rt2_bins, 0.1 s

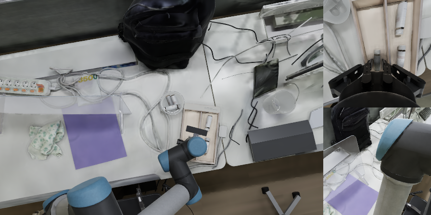R 536 285 38, -1 0 -100, 90 -43 0, 31. Camera 410 351 1370, 2 10 -99, 98 -19 0

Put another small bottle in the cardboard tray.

0 128 128 128 128 128 128 145
